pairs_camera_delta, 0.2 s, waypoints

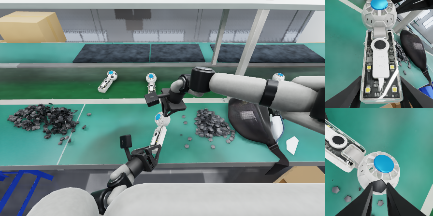R 14 21 645, -31 64 70, -34 -76 55, 17. L -29 151 607, 59 -41 69, 66 -24 -71, 45. Base. Camera 615, 1 -70 -72

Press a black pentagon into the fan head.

R: position x=+0 y=-2 z=-3 rotation rx=-0.1 ry=+0.0 rz=+0.5 grip=+13 | L: position x=+1 y=-3 z=-3 rotation rx=+0.2 ry=+0.3 rz=+0.2 grip=-45 | base forward=+0 left=+0 turn_left=+0.0
